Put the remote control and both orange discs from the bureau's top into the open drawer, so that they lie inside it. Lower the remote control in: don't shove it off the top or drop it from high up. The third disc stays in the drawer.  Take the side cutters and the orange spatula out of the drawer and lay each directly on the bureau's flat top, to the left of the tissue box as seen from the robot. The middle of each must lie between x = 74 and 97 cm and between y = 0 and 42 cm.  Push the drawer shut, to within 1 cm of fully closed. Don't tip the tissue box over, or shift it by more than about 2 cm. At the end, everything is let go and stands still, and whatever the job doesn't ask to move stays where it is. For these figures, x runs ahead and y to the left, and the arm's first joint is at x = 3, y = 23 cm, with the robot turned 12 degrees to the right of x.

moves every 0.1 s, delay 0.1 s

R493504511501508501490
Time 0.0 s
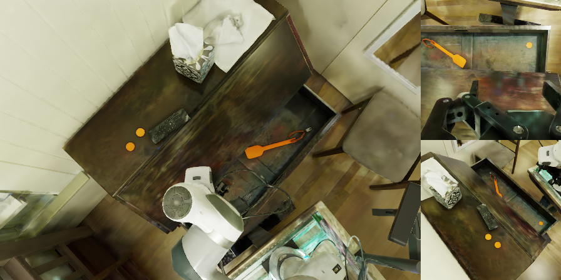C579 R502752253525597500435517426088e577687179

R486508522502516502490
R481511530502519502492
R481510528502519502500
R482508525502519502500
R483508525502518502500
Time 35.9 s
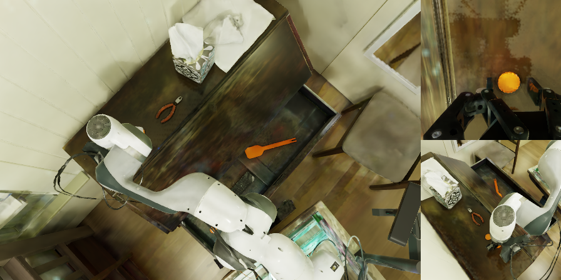C579 R422795303499600501426498568052e521728233

hold
hold
hold
hold
hold
R500501500500500500460
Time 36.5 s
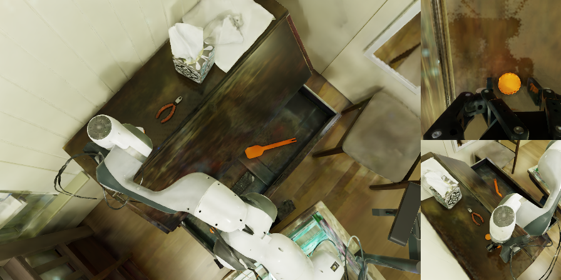C579 R422795303498600501426498568052e521728233

R500501500500500500460
R500501500500500500460
R500500500500500500460
R500500500500500500468
R500500500500500500469
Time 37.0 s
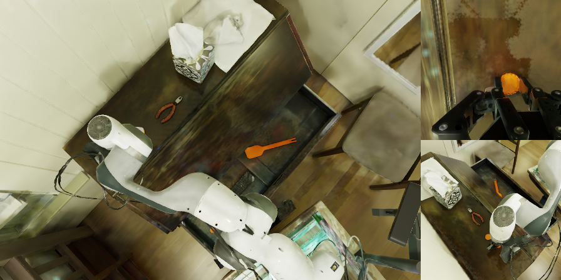C579 R422796303498600501426498568031e522727233

R500500500500500500469
R502487498500500500469
R504474496
R513465490
R519468485
R526484481
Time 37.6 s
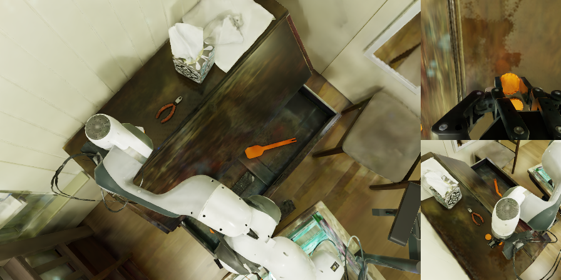C579 R425785301498600501427498568031e525722231

R528494479
R529503479
R528503479
R527505479
R527507479
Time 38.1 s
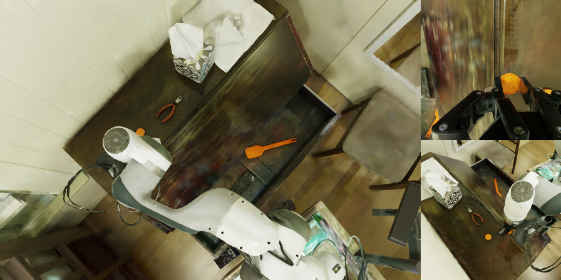C579 R439782291499600501427498568031e538704222

R526513481
R525516482
R523521484
R521523484
R520524485
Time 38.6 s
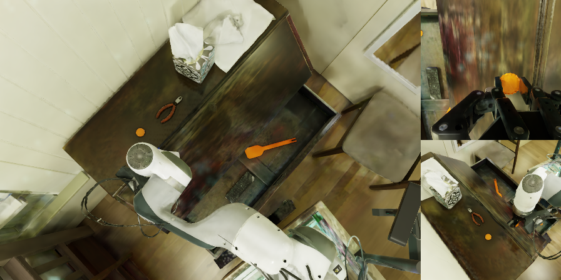C579 R452790282499600501427499568031e548695213

R519524485500499500490
R519523486
R519523486
R520523486
R520524486
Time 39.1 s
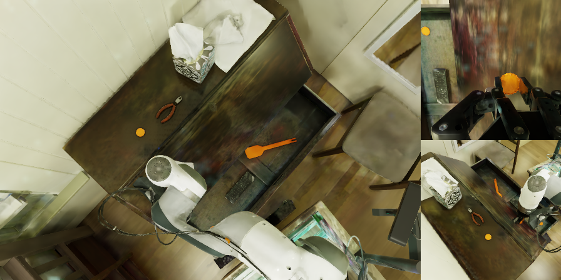C579 R463802274499600500427499568031e553692207

R520524486
R520524486
R520523486
R519523486500500500490
R519523486
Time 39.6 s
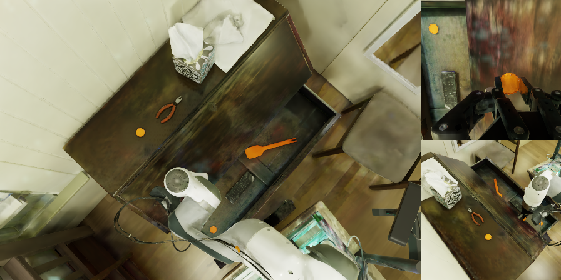C579 R474815267499600500427499568031e556690204

R519523487
R520523487
R520523487
R519523486
R519523486
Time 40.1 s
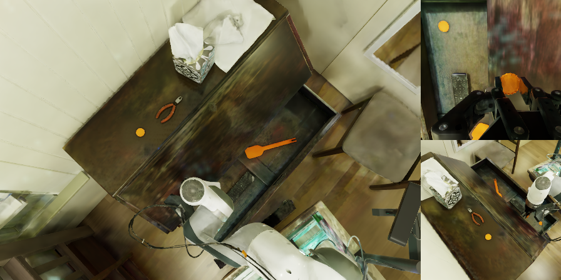C579 R484828260500600500427500568031e558689202

R519523486
R520524487
R519524487
R519525488
R519524488
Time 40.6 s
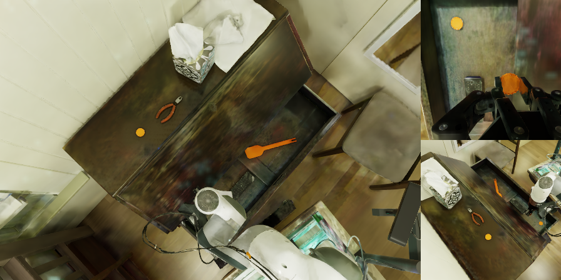C579 R495840253499600500427499568031e557690203

R519524488500499499490
R517526488
R516527489
R514530490
R513530490
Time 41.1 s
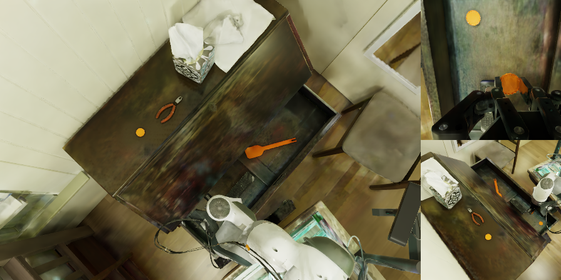C579 R505853246500600500427500568031e553693209

R508532493
R507533495
R504535497
R502535498
R499521500
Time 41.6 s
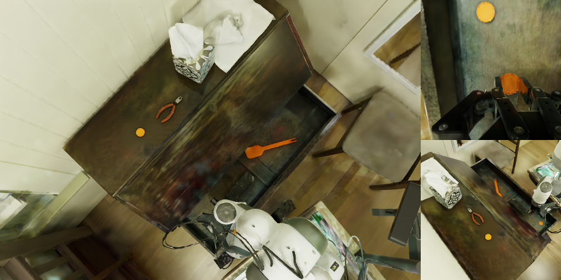C579 R511869242500600500427500568031e541701220

R498518501
R498517501
R498524500
R497517500
R497510502
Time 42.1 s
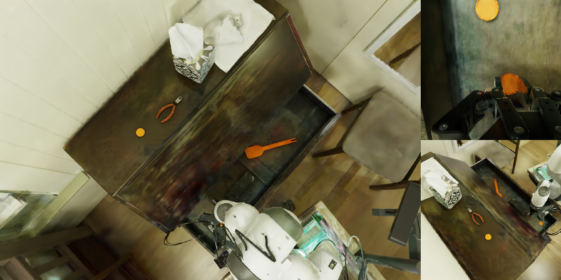C579 R511880242500600500427500568031e531711226

R498508500
R498512500
R498512500
R498509501
R498508500
